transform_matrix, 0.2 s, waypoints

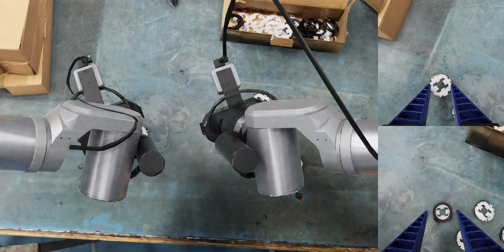R 436 -43 32, 50 22 -84, 40 -92 0, 53. L 420 185 36, 50 22 -84, 40 -92 0, 37. Camera 152 19 862, 29 1 -96, 5 -100 1
right matrix: 0.766 0.399 0.504 0.436 0.335 -0.917 0.216 -0.043 0.548 0.003 -0.836 0.032; gripper: 0.053
left matrix: 0.765 0.402 0.503 0.420 0.336 -0.916 0.221 0.185 0.550 0.000 -0.835 0.036; gripper: 0.037

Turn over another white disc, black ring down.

right matrix: 0.767 0.401 0.501 0.435 0.336 -0.916 0.218 -0.043 0.547 0.001 -0.837 0.032; gripper: 0.054
left matrix: 0.765 0.403 0.502 0.420 0.337 -0.915 0.221 0.185 0.549 0.000 -0.836 0.036; gripper: 0.000
